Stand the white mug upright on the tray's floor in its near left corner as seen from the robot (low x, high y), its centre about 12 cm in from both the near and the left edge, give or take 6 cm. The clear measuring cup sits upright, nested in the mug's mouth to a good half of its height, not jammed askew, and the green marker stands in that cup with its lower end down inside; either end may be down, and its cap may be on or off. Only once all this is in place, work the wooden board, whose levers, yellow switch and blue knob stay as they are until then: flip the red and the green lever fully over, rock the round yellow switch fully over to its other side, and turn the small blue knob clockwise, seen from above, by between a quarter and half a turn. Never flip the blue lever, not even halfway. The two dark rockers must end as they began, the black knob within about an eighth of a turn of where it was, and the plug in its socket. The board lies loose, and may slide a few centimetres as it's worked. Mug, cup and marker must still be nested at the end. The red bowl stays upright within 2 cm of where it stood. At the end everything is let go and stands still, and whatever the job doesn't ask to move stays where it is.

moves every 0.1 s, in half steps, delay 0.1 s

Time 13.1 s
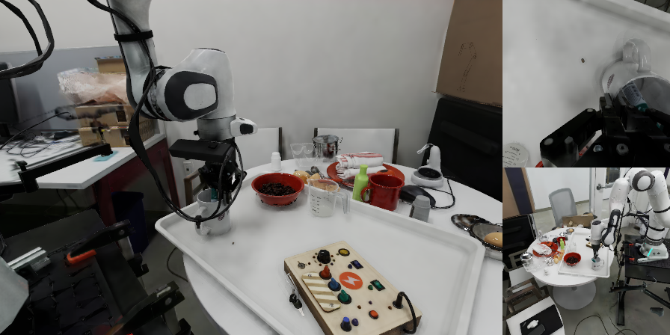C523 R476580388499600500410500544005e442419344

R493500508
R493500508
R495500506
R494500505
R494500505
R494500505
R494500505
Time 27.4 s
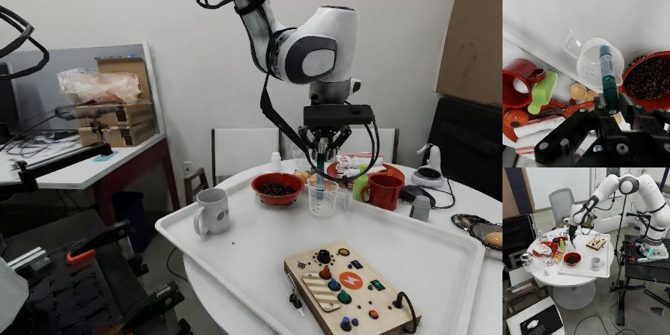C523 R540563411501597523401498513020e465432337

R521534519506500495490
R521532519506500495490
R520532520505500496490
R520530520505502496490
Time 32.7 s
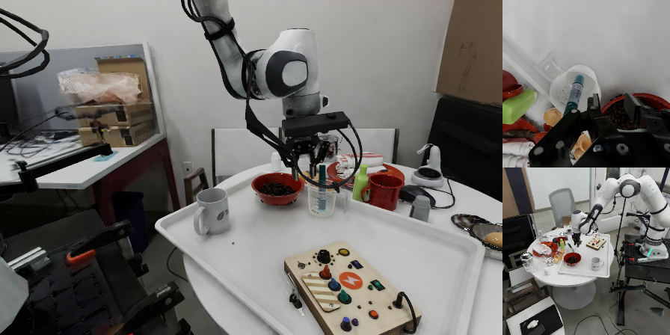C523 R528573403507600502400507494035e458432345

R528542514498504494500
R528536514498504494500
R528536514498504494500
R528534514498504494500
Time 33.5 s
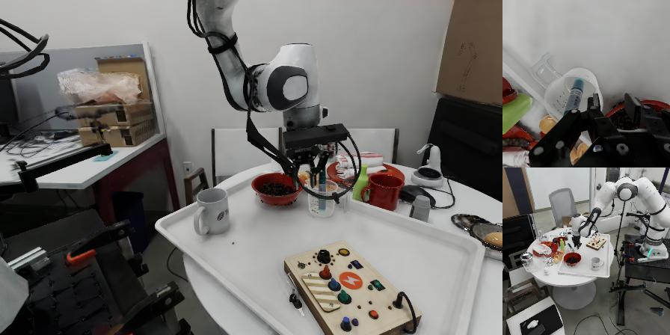C523 R529579403507600501400507494035e460436347

R525524514
R523520515
R521518515
R521516515
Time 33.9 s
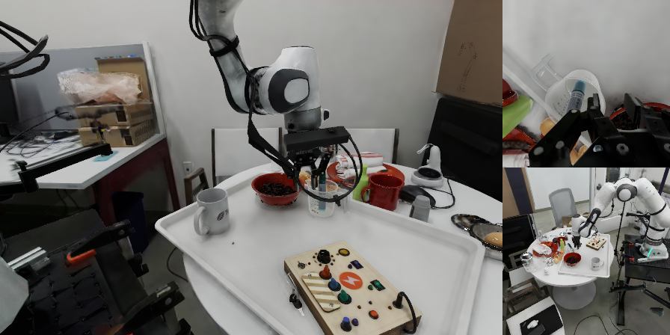C523 R530581403507600501400507495035e460437347

R518516514
R513512511
R508508507
R502502503
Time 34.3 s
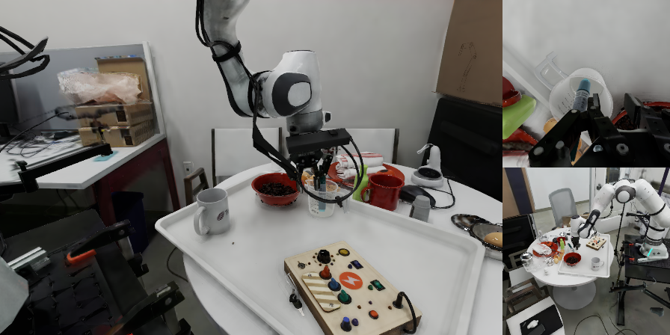C523 R532583405509600500400509496035e461440348

hold
R497494500
R496494498
R496496498
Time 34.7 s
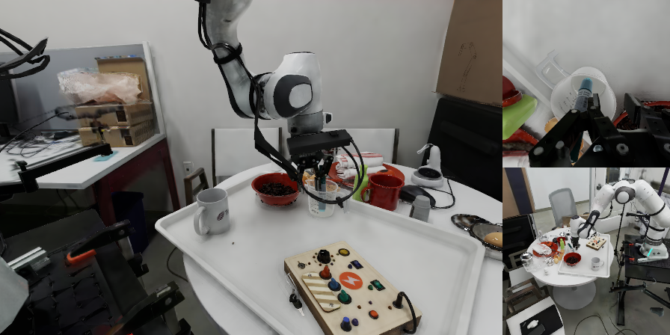C523 R532583405509600501401509496035e462441348

R496496498
R496496498
R498496497
R498496497
R498496497
R498496497
R496496498
R496496498
R496496498
R495498496
R495498496
R496500495
R498500497
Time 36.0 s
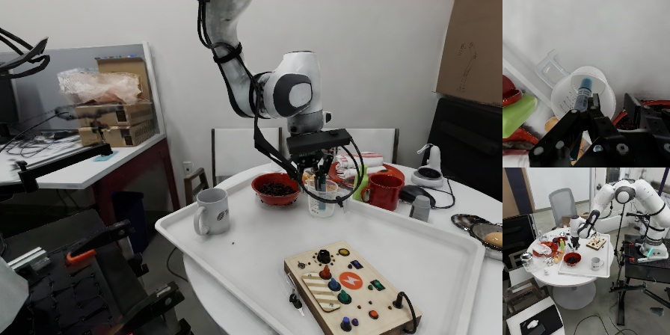C523 R532583405509600501400509496035e462440348

hold
hold
hold
hold
R500500500499498498465
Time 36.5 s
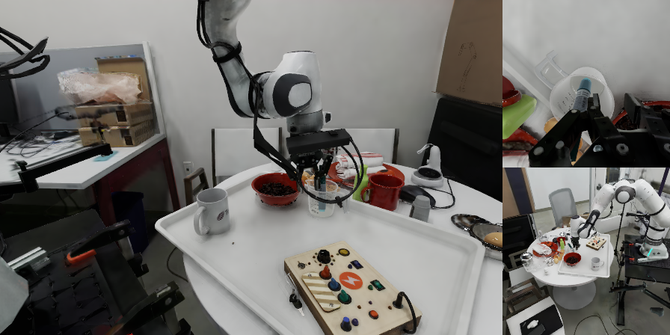C523 R532583405509600501400509496035e462440348

R500500500499498498465
R500500500500500500469
R500500500500500500478
R500500500500500500488
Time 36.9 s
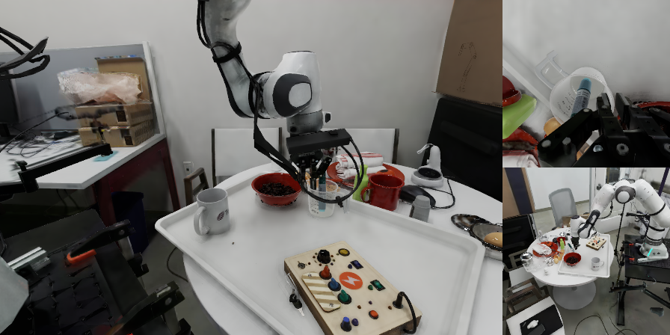C523 R532583405509600501401509496008e462440348

hold
hold
hold
hold
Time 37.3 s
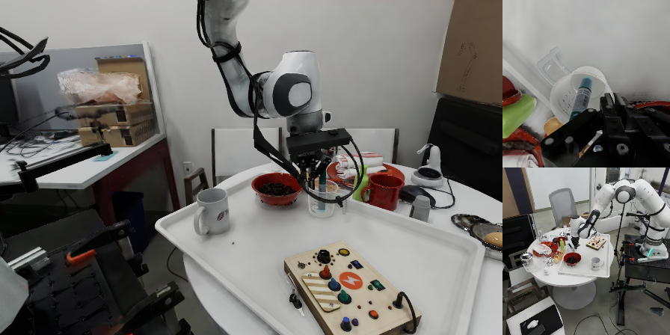C523 R532582405509600501401509496004e461439348

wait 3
R500456500
R500412500
R499370498
R495342496
R465344489498502501496
R433358483497506500496
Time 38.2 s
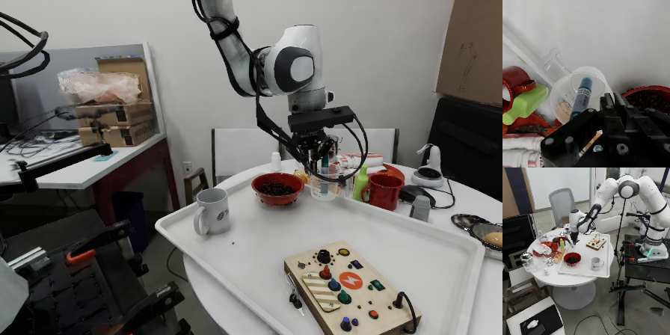C523 R533567407510600502401510496004e458431344

R406404477496510501496
R389442474496514501496
R388470473496514501496
R393482472497516500496
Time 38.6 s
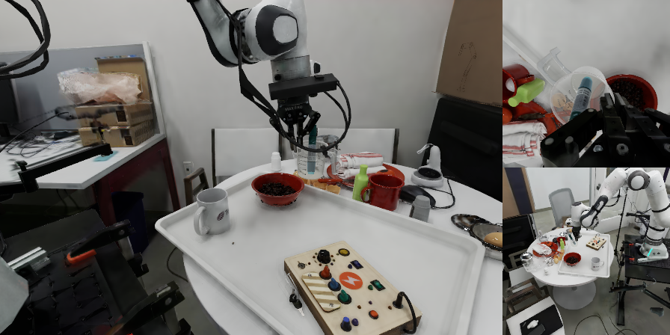C523 R521553406509600501400509500004e449419339

R402484475499516498496
R407480479502516496496
R409478480502516496496
R408476483502516493496
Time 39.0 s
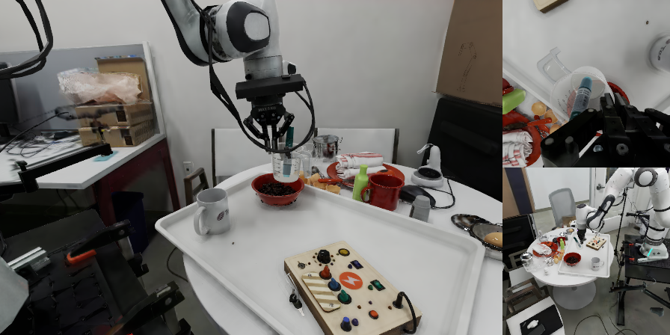C523 R505552403507600498400507507004e442413336

R407476484502514493496
R408476486504514495496
R408476486504514495496
R411476486504516495496
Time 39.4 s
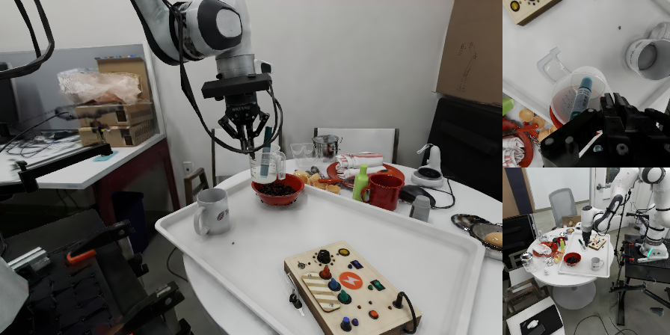C523 R490551401508600497401508513004e435408332

R411476486504516495496
R409476487505516496496
R410476489505516496496
R410476489505516496496
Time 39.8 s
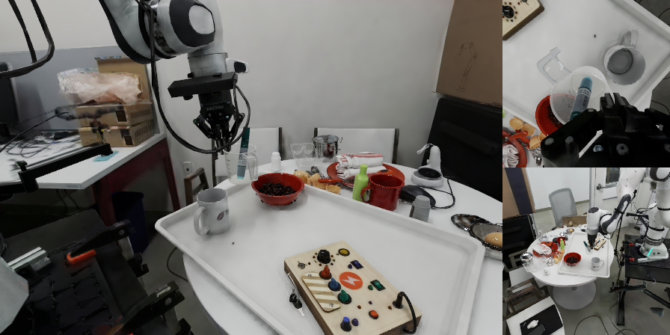C523 R476550398508600496402508520004e429404328

R412476492505514496496
R419478495505514496496
R436494497505510496496
R453506500505508496496
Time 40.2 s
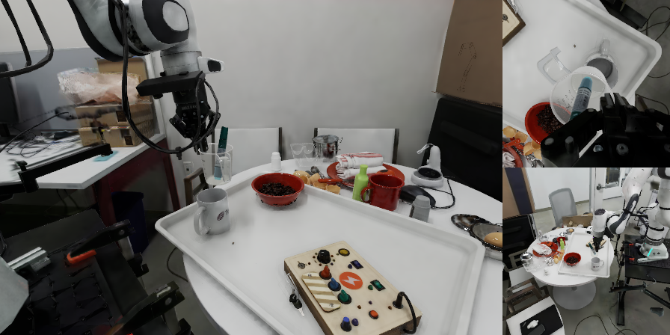C523 R462548396508600496404509526004e424402324

R470514502503506498496
R485520506503506498496
R495522511503504498496
R502524516
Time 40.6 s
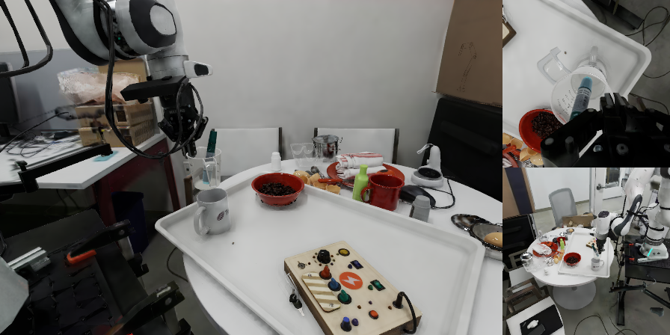C523 R457550394508600495405509529004e423401323

R505522516
R506522518
R506522518
R507520520
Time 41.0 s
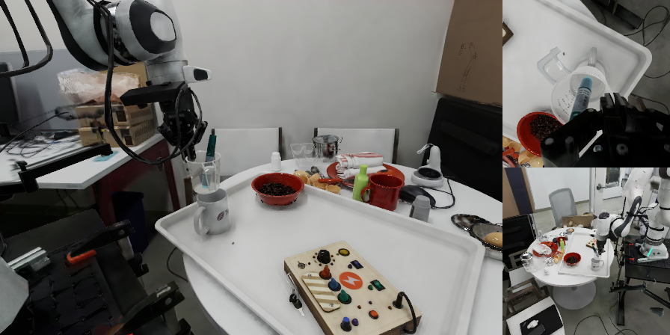C523 R456553394508600496405509529004e423402325

R507520520
R509520518
R509516518
R510512520
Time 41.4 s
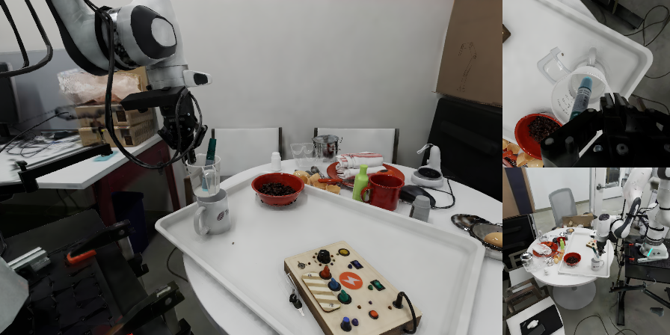C523 R456555394508600496405509529004e424402327

R510508520
R510504520
R510504520
R510504520
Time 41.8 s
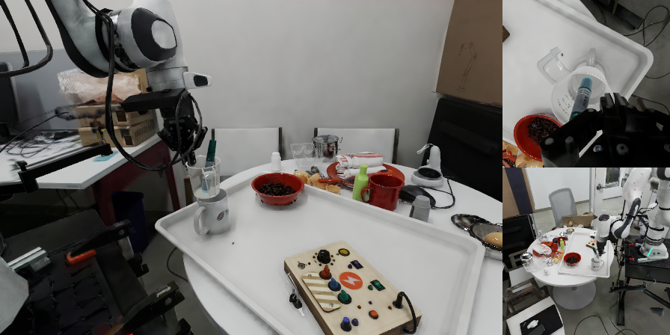C523 R456555394508600496405509529004e424403327

R509504518
R508504514
R507504510
R504502505
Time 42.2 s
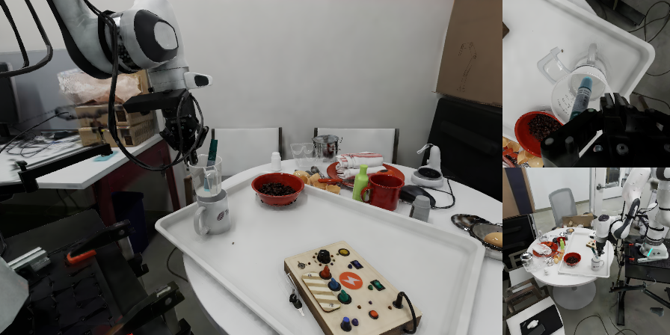C523 R457556396509600497405509530004e424403328

hold
hold
hold
hold
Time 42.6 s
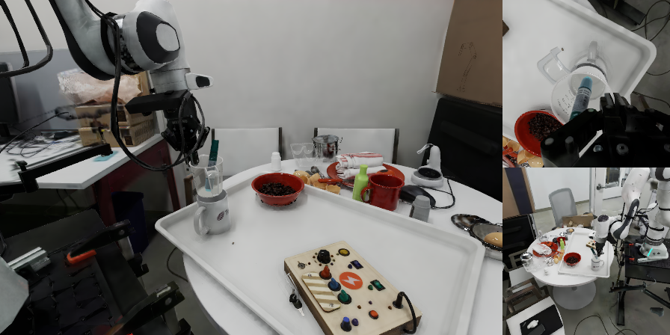C523 R457556397509600497405510530004e425404329

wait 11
R500504500
R502508503
R501512504
R502518506
R502524506
R502526506
R504530505
R504534505
R504532505
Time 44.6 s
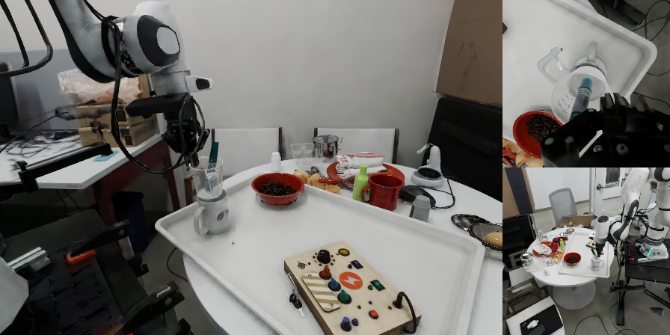C523 R457558397509600497405510530004e425404331

R505532506
R505532506
R505532506
R505538506
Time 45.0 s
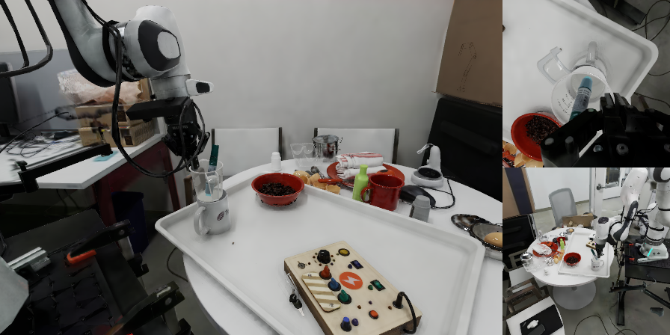C523 R457559396509600497405509530004e426405332

R505544506
R505540506
R503538508
R504536509
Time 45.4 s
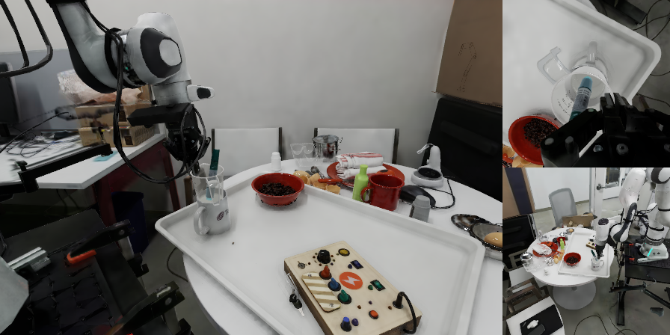C523 R457563396509600497405509530004e426407335

R503534508
R503534508
R503536508
R503534508
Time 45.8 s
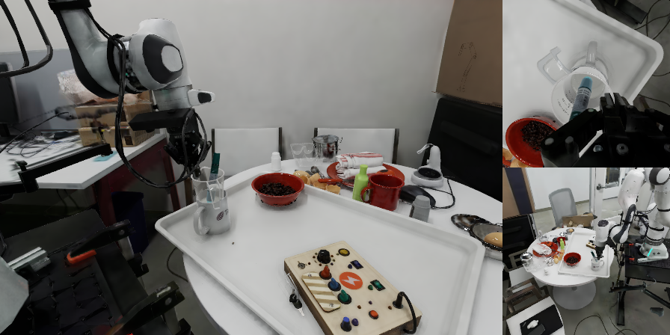C523 R457565396509600497405509530004e427408337

R503532508
R503532508
R502532506
R502532506
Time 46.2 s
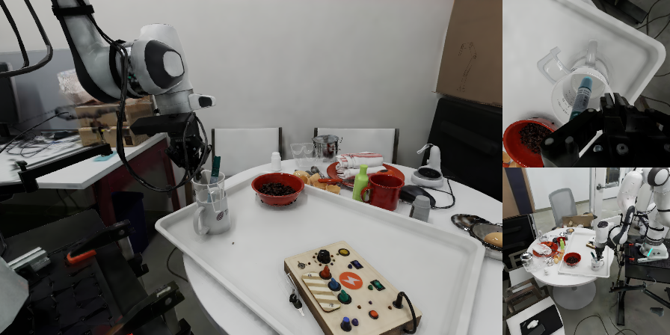C523 R457567397509600497405509530004e428410339

R502532506
R502532506
R502532506
R502532506
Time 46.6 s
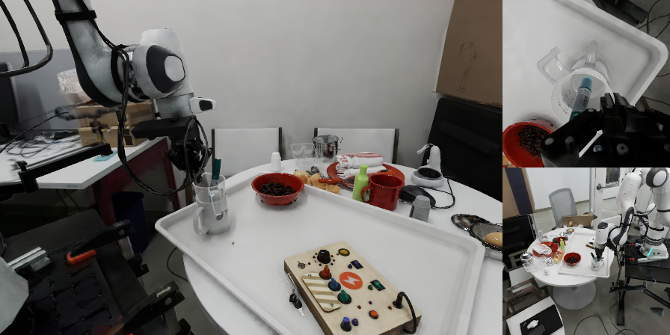C523 R457569397509600497405509530004e428411340

R502532506
R502532506
R502532506
R499534506
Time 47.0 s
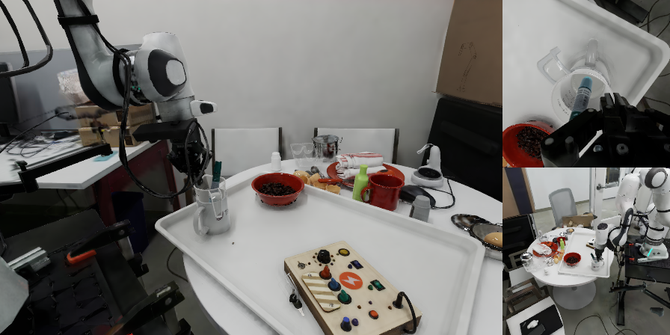C523 R458571397509600497405509530004e429412342

R499536506
R498540504
R498542504
R498546504
R500500500500500500496
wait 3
R500500500500500500522
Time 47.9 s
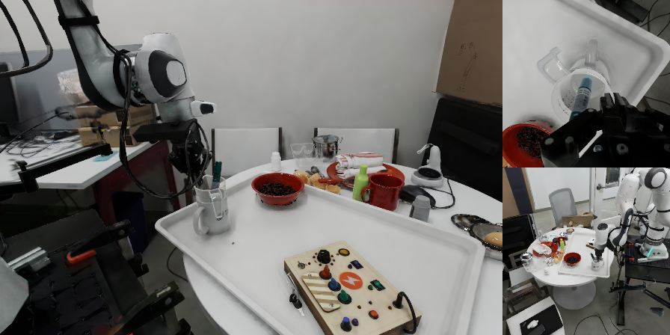C523 R458571397509600498405509530004e429412342

R500500500500500500522
R500498500500500500521
R500498500500500500511
R496446501
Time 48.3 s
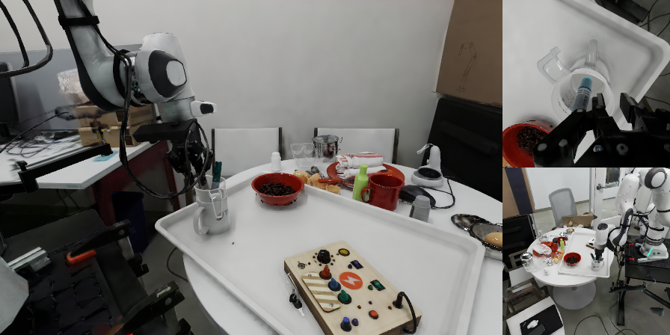C523 R458571397509600498405509530025e429411341

R488394501
R511358485498508501500
R530340466500516503500
R574380436502532506500
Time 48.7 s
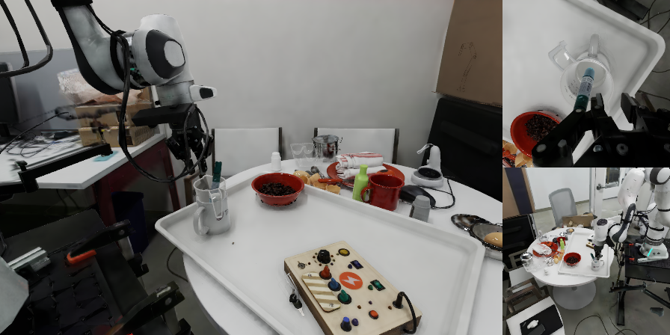C523 R460560399510599498406510532026e427407334

R608428413503542508500
R635476401502548509500
R645506401500550510500
R644532409500550510500
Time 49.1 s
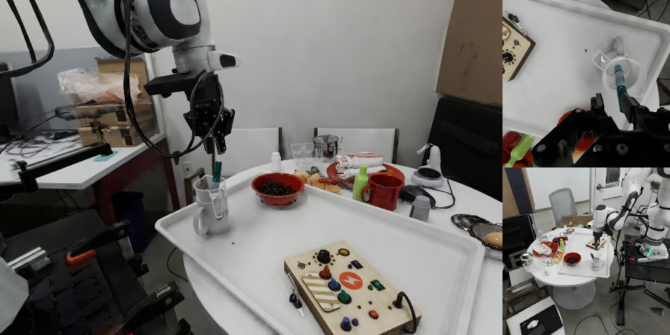C523 R477546388509600499415508553026e427401320

R642548420500550510500
R645566431502548509500
R650580437500548507500
R655588441502548506500
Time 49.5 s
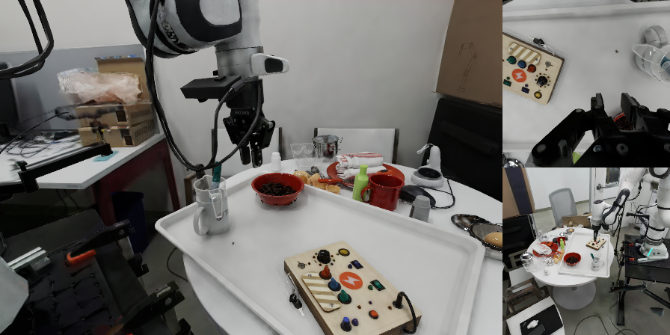C523 R497550373504600499433504574026e434403320

R659594440502550506500
R661598442502548506500
R660602444502546506500
R640604454501530504500
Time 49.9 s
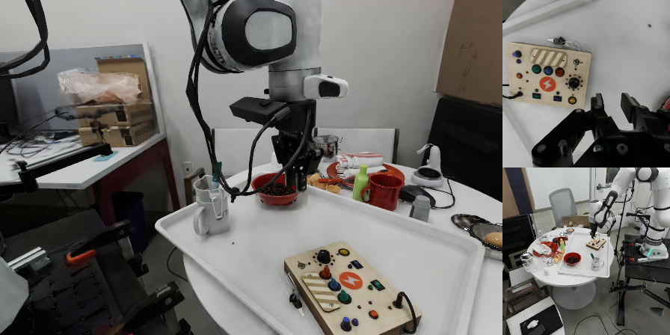C523 R519559361502600499456501590026e447410325

R620606467501516504500
R590598481501504504500
R571586492
R554570500
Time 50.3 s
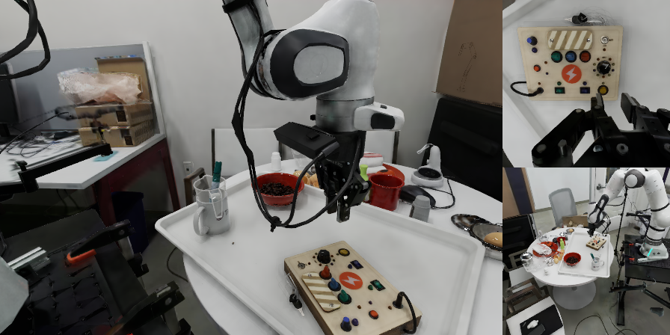C523 R536570353501600498466502594026e460421329

R542558504
R532548506
R525542507504498505500
R516534508504498505500
